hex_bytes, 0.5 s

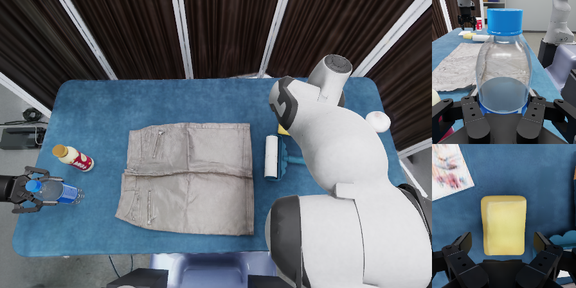R 307 798 384, 0 100 0, -22 0 -97, 85. L -483 720 108, 94 35 0, 0 -1 -100, 56. Camera 861, 1 94 34, 100 -1 0

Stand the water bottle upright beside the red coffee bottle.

8047F480E7FE80F8010047A580081E7FB7F77F3CD2
